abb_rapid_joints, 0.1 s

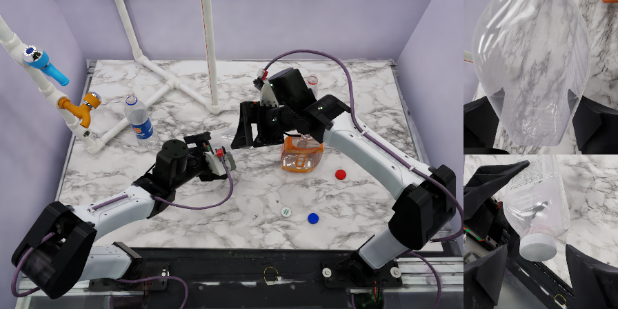R joints 37 91 83 -40 -20 28, 280 -2 225, 29 65 -70, 37 -75 -55, 70. L joints -35 73 27 28 10 45, 312 81 144, 67 -68 -31, -67 -37 -64, 77. Camera -168 40 957, 49 -1 -87, -1 -100 0
T_ROB_R: MoveAbsJ [36.9,90.7,83.5,-40.4,-20.0,28.2], vmax, fine, tool0;
T_ROB_R: g_MoveTo 69.9;
T_ROB_L: MoveAbsJ [-35.3,73.1,27.4,27.8,9.5,44.6], vmax, fine, tool0;
T_ROB_L: g_MoveTo 77.2;

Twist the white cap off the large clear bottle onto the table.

T_ROB_R: MoveAbsJ [36.8,90.5,83.2,-40.4,-19.9,27.9], vmax, fine, tool0;
T_ROB_R: g_MoveTo 70.4;
T_ROB_L: g_MoveTo 36.7;
